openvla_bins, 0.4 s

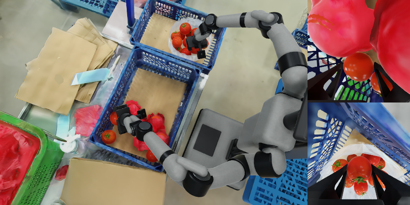R 237 -313 1421, 2 27 96, -98 21 -4, 60. L -174 75 1187, -52 -2 85, 22 96 16, 82. Camera 1448, 0 -25 -97

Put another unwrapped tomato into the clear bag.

128 128 128 128 128 128 254 128 128 128 129 128 128 215
